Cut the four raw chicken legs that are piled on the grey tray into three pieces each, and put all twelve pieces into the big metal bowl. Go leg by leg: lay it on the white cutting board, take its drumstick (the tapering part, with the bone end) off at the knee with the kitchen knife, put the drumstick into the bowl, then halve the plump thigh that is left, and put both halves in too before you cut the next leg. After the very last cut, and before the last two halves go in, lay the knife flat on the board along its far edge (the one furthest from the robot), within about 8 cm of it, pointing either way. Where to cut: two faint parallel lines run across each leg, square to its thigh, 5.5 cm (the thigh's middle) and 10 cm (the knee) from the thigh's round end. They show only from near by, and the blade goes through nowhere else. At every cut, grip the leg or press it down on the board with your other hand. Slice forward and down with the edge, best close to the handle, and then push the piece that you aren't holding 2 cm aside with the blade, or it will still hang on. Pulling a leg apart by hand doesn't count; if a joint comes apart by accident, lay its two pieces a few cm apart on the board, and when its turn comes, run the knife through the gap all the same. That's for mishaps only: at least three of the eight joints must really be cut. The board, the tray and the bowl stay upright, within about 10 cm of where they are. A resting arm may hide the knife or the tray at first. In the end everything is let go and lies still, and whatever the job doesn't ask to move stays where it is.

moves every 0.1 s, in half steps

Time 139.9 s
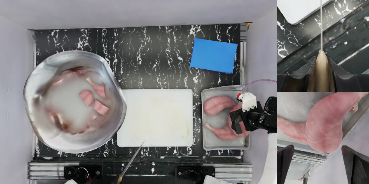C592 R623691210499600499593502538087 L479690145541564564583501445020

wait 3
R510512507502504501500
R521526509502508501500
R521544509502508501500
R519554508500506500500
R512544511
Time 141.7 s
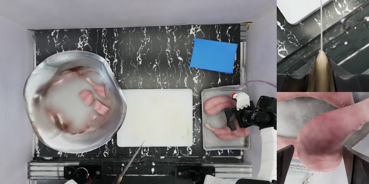C592 R625705210498600498593502536088 L479690145541564564583501445020

R504514508
R504510508
R504508508
R504508508
R504508508
R503506507
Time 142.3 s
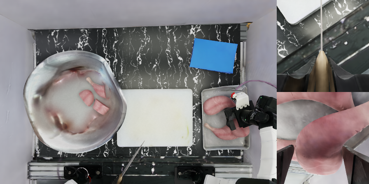C592 R625706210499600498593502536088 L479690145541564564583501445020

R503504507
R502500504
hold
hold
hold
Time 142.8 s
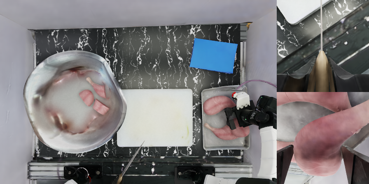C592 R625706211499600499594501534088 L479690145541564564583501445020

hold
hold
R499498502500498500460
R499498502500498500460
R499498502500498500460
R500498500498498499460
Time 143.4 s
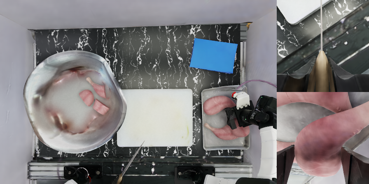C592 R625706211498600499594502534080 L479690145541564564583501445020

R500498500500498500460
hold
R499476502
R500454500
R495412504
R491372503
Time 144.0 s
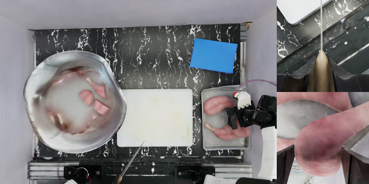C592 R625702211497600499594503534079 L479690145541564564583501445020

R461384501499490497490
R429412491499480497490
R401442480497472498490
R388456481498468499490
R394464483499470497490
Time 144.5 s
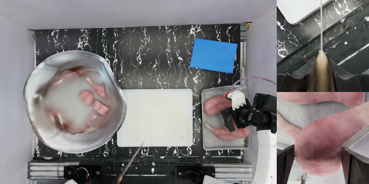C592 R612693213497600498588504547079 L479690145541564564583501445020

R402472485502474497490
R431474485503482495490
R430476490505484496490
R430476494508482496490
R417478495508480496490
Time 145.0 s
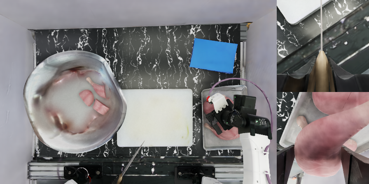C592 R597693211497600495580506559079 L479690145541564564583501445020

R430476497508482496490
R427476497509482497490
R427478497509484497490
R417480495509480497490
R433478496508484496490
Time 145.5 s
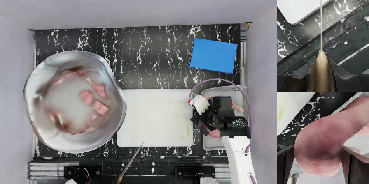C592 R581694211497600495570506571079 L479690145541564564583501445020

R430480497511482495490
R430480497509484497490
R421480496509482497490
R433478496509484497490
R432480498509484497490
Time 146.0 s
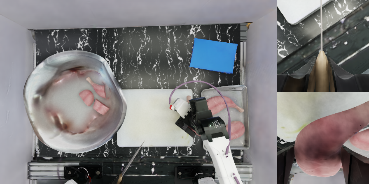C592 R566694210498600495559506581079 L479690145541564564583501445020

R431480502509484497490
R418482504509480497490
R432482508509484497490
R427490512508482498490
R431498514508482498490
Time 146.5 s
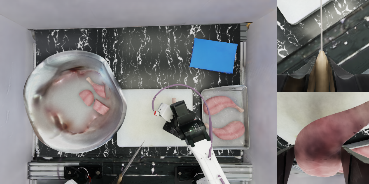C592 R553695209498600495548505588079 L479690145541564564583501445020

R419504514508478498490
R433500514510482499490
R446514512510482499490
R466524516512484501490
R475534517510486499490
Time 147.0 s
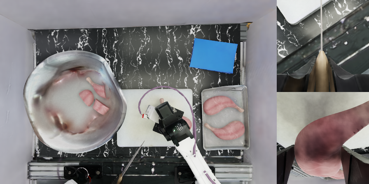C592 R542699210498600496537505593079 L479690145541564564583501445020

R481530511508488498490
R487530506505488496490
R492526504507492497490
R497524505507494497490
R498520503505494496490
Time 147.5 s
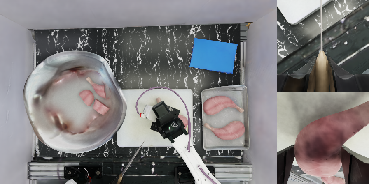C592 R540706210498600496535504594079 L479690145541564564583501445020

R498516503505494496490
R497514505505494496490
R499514504505494496490
R501514503505494496490
R502516501505494496490
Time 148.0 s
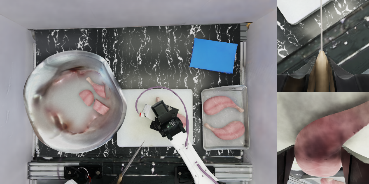C592 R539710210498600496535504594079 L479690145541564564583501445020

R502510501505494496490
R501502503505494496490
R502500501503496495490
R503500499503496495490
R503500499503494495490
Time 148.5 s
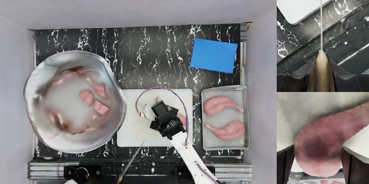C592 R539710211498600497535504594079 L479690145541564564583501445020

R503500499503494495514
R503500499502496497509
R501498498502496497509
hold
R502498497
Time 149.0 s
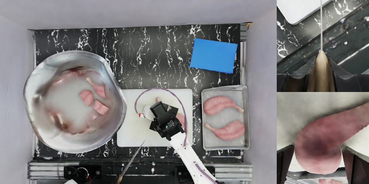C592 R540711211500600499532501595087 L479690145541564564583501445020

R501498496
hold
R498474499
R497452501
R499422502
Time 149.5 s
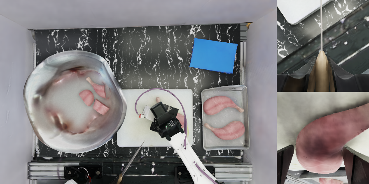C592 R540710210501600497532502595087 L479690145541564564583501445020

R498396506
R501406506503516507500
R503434502501532510500
R508466496495548511500
R506480494492558512500
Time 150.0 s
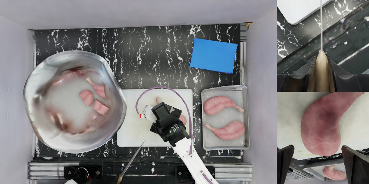C592 R540700210499600498540502591087 L479690145541564564583501445020

R504482501493564514500
R498482503496566517500
R494482506496566517460
R493482507498566518460
R494482508498566518460 L511498512
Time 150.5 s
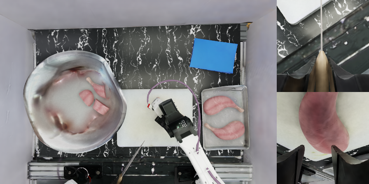C592 R542699209494600495568508573047 L479690145541564564583501445020

R494482508500568519460 L522496524500498500490
R494484508500564519460 L542492542500496500490
R493484507501562517470 L559492556499494502490
R493488507500552514491 L562490548
R493490507500548514500 L574484547497502498490
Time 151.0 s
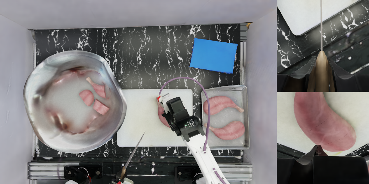C592 R543699209488599496587512548000 L484691155534565568587505451020

R494490508500546514500 L582476547496504492490
R496488509502546516500 L587474553496502492490
R498488511502548516500 L588474559496500492490
R495488511502548516500 L591474558497502491490
R495488511502548516500 L588474559497502491490
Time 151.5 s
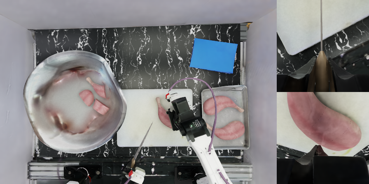C592 R543699208484599498595516527000 L495689166530566568589506455020

R494488513502548516500 L589474561498502489490
R496488514502548516500 L591472562498500489490
R496488514503548514500 L591472562498500489490
R495488516503548514500 L590472564499500490490
R495488516503548514500 L588474566499498490490
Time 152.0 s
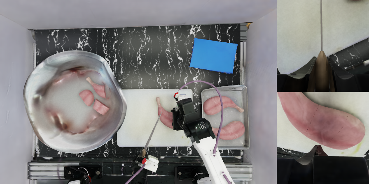C592 R544699208480598501598520504000 L508688178527567569591506459020

R495488516503546514500 L584478565499498490490
R496488517503546514500 L578490559499500490490
R496486517503542514500 L566500549499502490490
R496486517503538514500 L557504538499504490490
R496486517504532512500 L551502531499504490490
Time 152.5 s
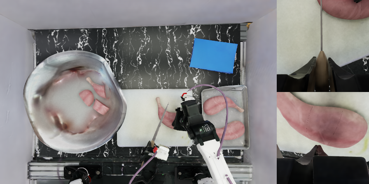C592 R544699208478597504596523484000 L517691187524568569592507461020

R496488517504528512500 L551494529499504487490
R496488517505524511500 L546486525500504486490
R496488517505522511500 L542486520500504486490
R497488515505522511500 L538488518502504487490
R497488515505524511500 L538492518502504487490
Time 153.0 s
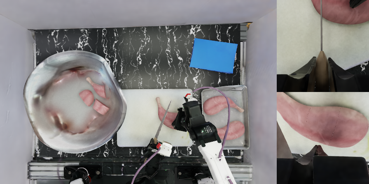C592 R544699208476597506594524475000 L521693189525568569592506461020

R499488516505524511500 L537494520501502488490
R498488518503526509500 L537494520501502488490
R498486518503520509500 L534488520502502487490
R496488517503516509500 L531484515502502487490
R497488515504512508500 L527480513502504487490
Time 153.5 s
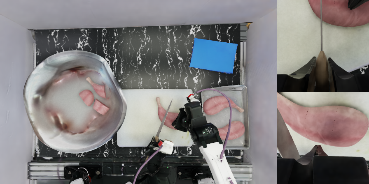C592 R544699208476597507591525468000 L522695190524568569592507461020

R497488515504510508500 L526480512502504487490
R498488513504510508500 L526480512501504488490
R499490512506508506500 L524482511501502488490
R497492508504506505500 L519482510501502488490
R498496503 L517486507501502491490
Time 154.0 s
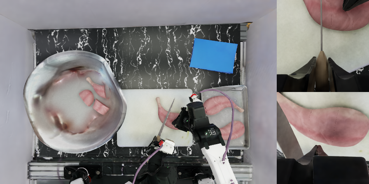C592 R544698210473596511589529464000 L525693192527567569592503461020

L511492502
L504494501
L502496501
hold
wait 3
R503514502500498500500 L511506502499498502490
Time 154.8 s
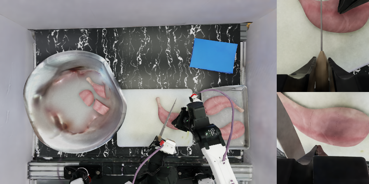C592 R544697210473596511588530464000 L526693192529566569591502460020

R507524504500496500500 L521510504497496501490
R507526504 L524512504
R505528503 L512526501497496505490
R502530504 L499534494496496507490
R501534503498494499500 L496534495496496507490
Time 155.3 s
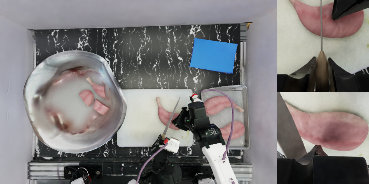C592 R545700211472595512588530464000 L530694193530566569592501460020

R501530503497494498500 L496526495497496505490
R499530502497494498500 L496518495
R500530500 L496512495
R501532498 L496510495
R499530497 L496510495
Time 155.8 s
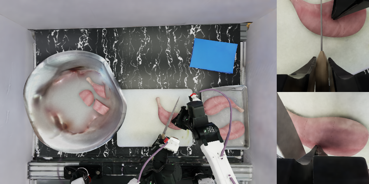C592 R545703211472595512588530464000 L530695193529567569592501461020

R501524498 L496510495
R500520500 L496508495
R500520500 L496506495
R500520500 L497502498
R500520500
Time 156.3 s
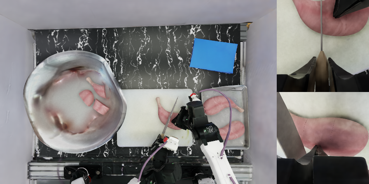C592 R545703211472595512588530464000 L530697193527568568592501462020

R500520500
R500518500
R500518500
R500518500
R500518500
R500518500
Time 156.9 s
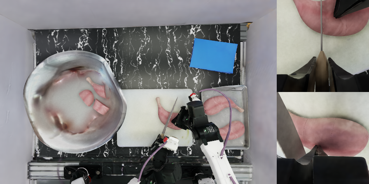C592 R545703211472595511588530465000 L529697193527568569592502462020

R500518500
R500518500
R500518500 L500506500
R500518500 L500516500497502501490
R500518500 L501522503
R500518500 L499528504
R500518500 L503532507
R500518500 L505534511
